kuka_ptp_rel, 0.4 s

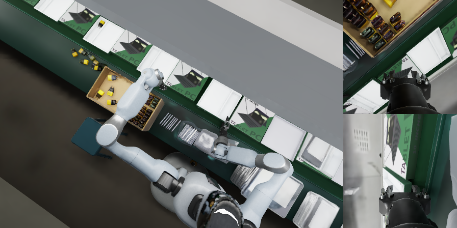R joints -146 -85 67 104 -99 37 -63, 541 24 41, 85 17 -49, -49 -7 -87, 64. L joints 74 14 -43 -87 138 -45 -56, 485 527 238, 35 -6 -94, 62 76 18, 58. Camera 137 264 1368, 17 10 -98, 53 -85 0

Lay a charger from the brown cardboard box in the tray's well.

R: PTP_REL {A1 1.68, A2 0.62, A3 0.86, A4 2.31, A5 1.49, A6 0.85, A7 2.11}
R: GRIP(65.0)
L: PTP_REL {A1 -23.03, A2 0.56, A3 23.73, A4 0.04, A5 -3.05, A6 -0.46, A7 0.71}
L: GRIP(58.5)
